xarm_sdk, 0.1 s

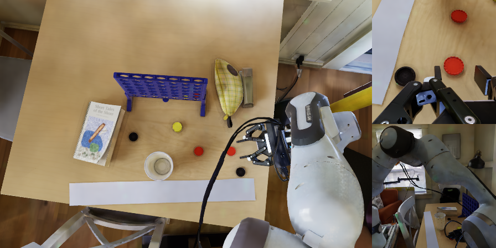R 476 -147 39, -10 74 -67, 99 13 -1, 48. Camera 420 41 968, 16 -1 -99, -6 -100 0
arm.set_servo_cartesian([476.5, -147.4, 38.6, -179.5, -48.1, 96.8])
arm.set_gripper_position(470)

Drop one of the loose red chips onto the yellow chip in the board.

arm.set_servo_cartesian([475.6, -133.4, 25.7, -179.8, -48.0, 97.7])
arm.set_gripper_position(468)
